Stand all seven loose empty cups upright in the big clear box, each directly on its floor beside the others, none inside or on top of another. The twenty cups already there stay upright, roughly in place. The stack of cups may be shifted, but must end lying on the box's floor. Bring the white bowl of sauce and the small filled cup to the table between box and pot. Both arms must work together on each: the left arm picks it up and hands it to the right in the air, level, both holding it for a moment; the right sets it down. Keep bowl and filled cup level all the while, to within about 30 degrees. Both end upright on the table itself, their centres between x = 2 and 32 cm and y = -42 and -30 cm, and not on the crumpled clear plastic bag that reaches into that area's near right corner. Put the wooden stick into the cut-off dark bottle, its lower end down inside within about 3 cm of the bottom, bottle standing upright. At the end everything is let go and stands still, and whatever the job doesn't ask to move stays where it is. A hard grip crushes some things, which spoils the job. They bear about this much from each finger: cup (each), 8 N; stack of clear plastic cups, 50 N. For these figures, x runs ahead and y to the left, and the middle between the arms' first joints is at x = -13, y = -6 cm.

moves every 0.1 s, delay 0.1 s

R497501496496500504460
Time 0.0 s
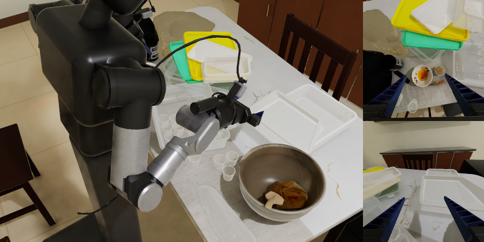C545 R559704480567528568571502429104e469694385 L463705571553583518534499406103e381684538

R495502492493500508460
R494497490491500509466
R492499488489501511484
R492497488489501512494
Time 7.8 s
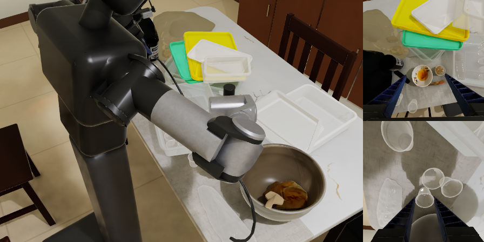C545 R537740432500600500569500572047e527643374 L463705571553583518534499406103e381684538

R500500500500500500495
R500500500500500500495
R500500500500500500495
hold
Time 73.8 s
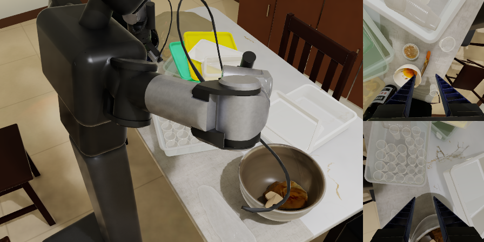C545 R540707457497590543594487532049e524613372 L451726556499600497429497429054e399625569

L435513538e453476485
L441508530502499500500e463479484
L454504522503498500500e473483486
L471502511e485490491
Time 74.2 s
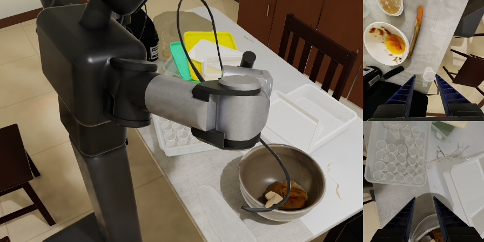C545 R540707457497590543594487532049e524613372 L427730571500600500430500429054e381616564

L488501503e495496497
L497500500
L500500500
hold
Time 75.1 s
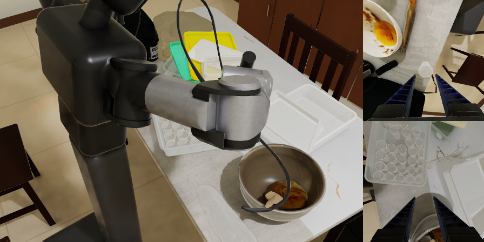C545 R540707457497590543594487532049e524613372 L421733573500600500430500428054e378615563

L498514500
L498510500
L498509500
L499511501
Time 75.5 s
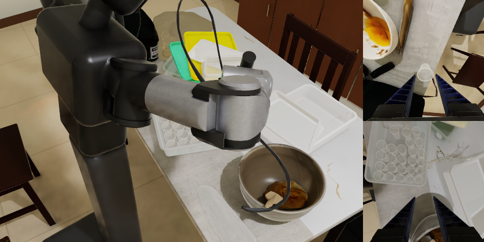C545 R540707457497590543594487532049e524613372 L421738573500600500430500428054e380617564

L499508500500500501495
L499503500500500501495
L499501500500500500495
L500500501500500500495
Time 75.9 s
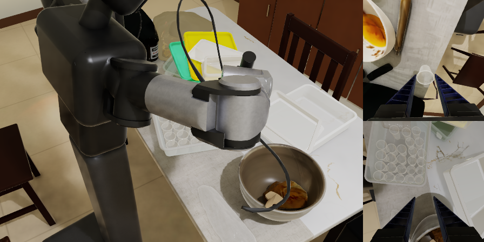C545 R540707457497590543594487532049e524613372 L421740573499600500430500428050e381619565

L499500501500500500495
L499500501500500500495
L500500500500500500495
L500500500500500500495
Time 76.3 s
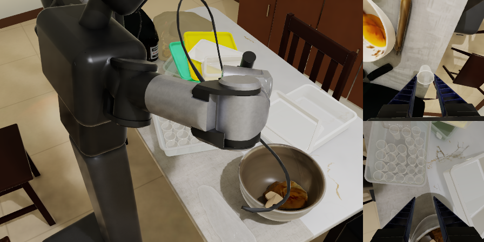C545 R540707457497590543594487532049e524613372 L421740573500600500430500428044e381619565

hold
hold
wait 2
L500500500500500500495
L500500500500500500495
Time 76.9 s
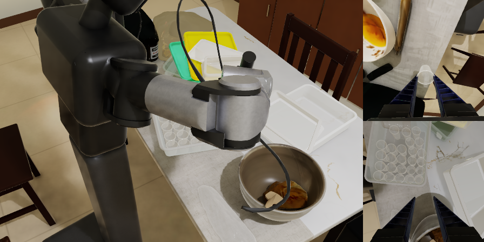C545 R540707457497590543594487532049e524613372 L421740573500600500430500428041e381619565

L500500500500500500495
L500500500500500500508
hold
L500486500
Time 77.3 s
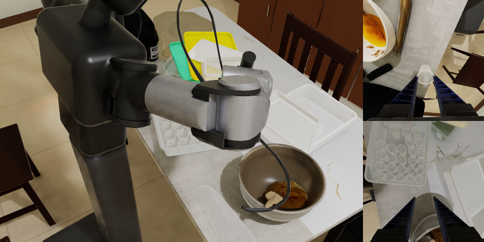C545 R540707457497590543594487532049e524613372 L421740573500600500430500428041e381619565

L500473500
L503461500
L503454500
L503458501
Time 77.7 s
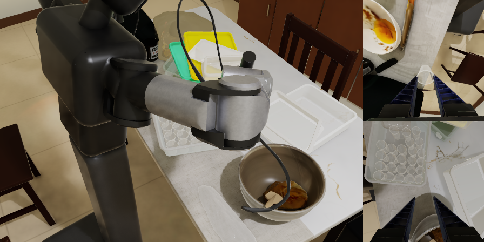C545 R540707457497590543594487532049e524613372 L420727573499600500431499428041e376612561

L503465500
L502482499
L503495500
hold
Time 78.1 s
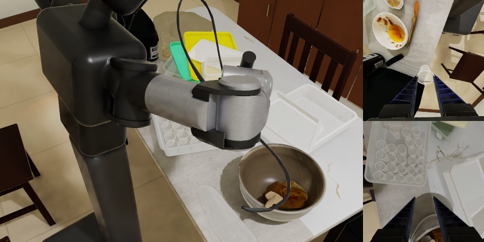C545 R540707457497590543594487532049e524613372 L420716573499600500431500428041e372608557

hold
L504500499e502501502
L512502496e507505506
L522506493498501499500e513509511
L532508489497501498500e520513515
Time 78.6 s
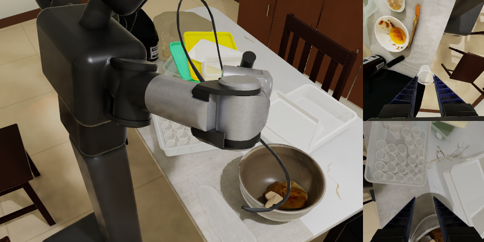C545 R540707457497590543594487532049e524613372 L424717572500600500430500428041e374609558

L541508486497500498500e527515517
L549507481496502498500e535517518
L554507476496503498500e542517517
L557506470497503498500e549517515
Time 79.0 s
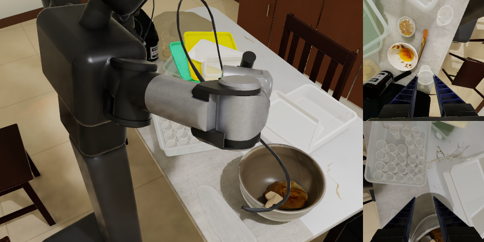C545 R540707457497590543594487532049e524613372 L442721565502600494429497430041e387616566

L559504465497503499500e555515510
L558501461498504500500e560513505
L555499457500504500500e562510498
L551498453501504500500e563507492
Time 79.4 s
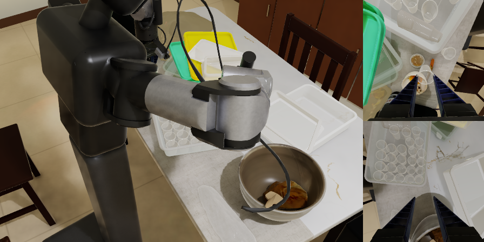C545 R540707457497590543594487532049e524613372 L467722549503599490426495433041e410622569

L547497452502505501500e562505485
L541496452503504501500e559502479
L534496453503504501500e553499475
L527496455504504501500e547498472
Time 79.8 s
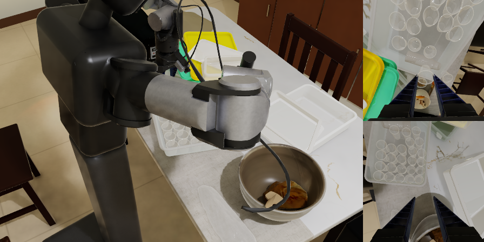C545 R540707457497590543594487532049e524613372 L485721528501600493422496437041e436624563

L521496460504503500500e540497472
L516497466504503500500e533496473
L511498473504502501500e526497476
L508499480503502500500e519498482
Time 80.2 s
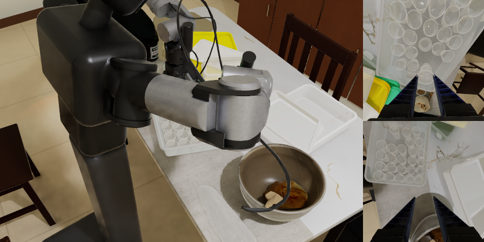C545 R540707457497590543594487532049e524613372 L494720512500600498420499440041e452623553

L504500489e510499489
L502500497e504499496
hold
hold
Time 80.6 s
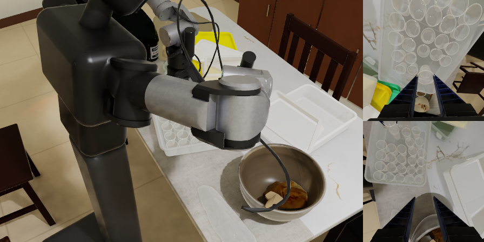C545 R540707457497590543594487532049e524613372 L495720508500600500419500441041e456623548

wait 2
L500506500
L499512501
L498515501501500501500
L498514501
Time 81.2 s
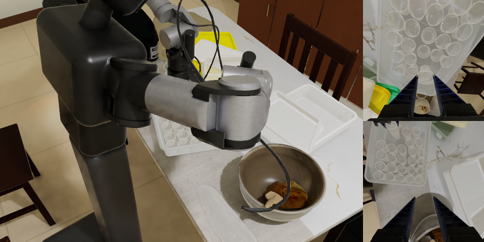C545 R540707457497590543594487532049e524613372 L495723508500600500419500442041e456624548

L499514501
L499515501
L499515500
L499515501
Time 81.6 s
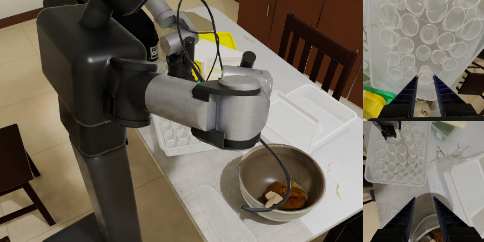C545 R540707457497590543594487532049e524613372 L495729508499600501419500442041e458627547

L499515501
L499512500
L500512500
L500514501
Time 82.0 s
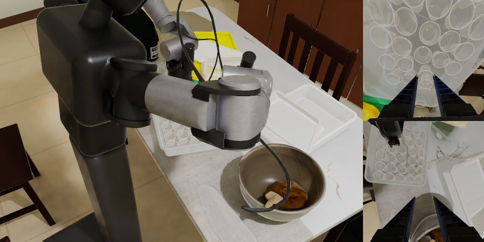C545 R540707457497590543594487532049e524613372 L495734508499600501419500442041e458631547

L499512501
L499509500
L500507500
L500504500500500500514e498509502
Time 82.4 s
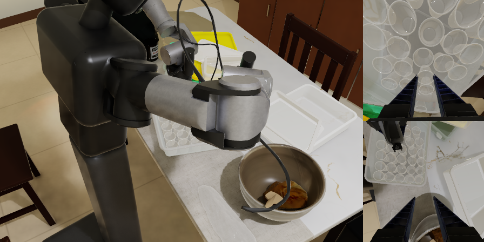C545 R540707457497590543594487532049e524613372 L495738508499600501419500442041e459633546

L500502500500500500507e498507502
hold
hold
hold
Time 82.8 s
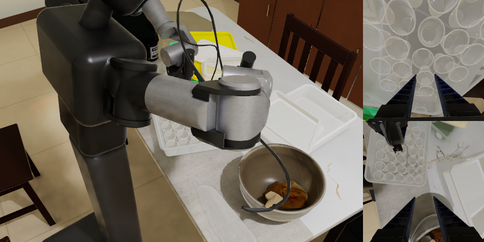C545 R540707457497590543594487532049e524613372 L495739508499600501419500442049e458635546

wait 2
L500485501500500500507
L500470501500500499507
L494460493
L485458487
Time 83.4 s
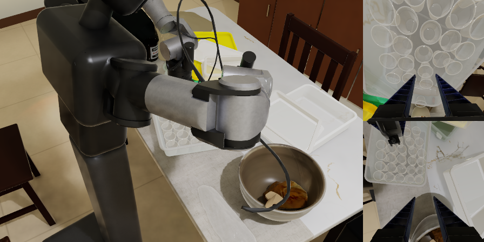C545 R540707457497590543594487532049e524613372 L494731508500600501419500441054e457630548

L480465484
L478474484
L486487490
L496496497
